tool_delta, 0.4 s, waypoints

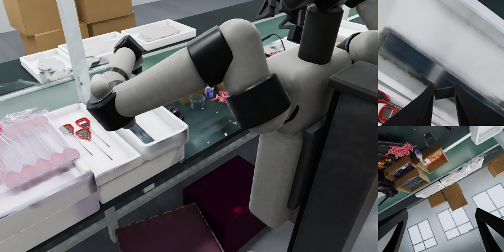R 242 292 960, -52 63 57, -85 -41 -32, 89. L -201 560 911, 5 96 28, 95 3 -30, 27. Camera 726, 0 57 82, 100 0 0

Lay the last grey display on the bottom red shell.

R500500500500500500499 L481411496518512446496
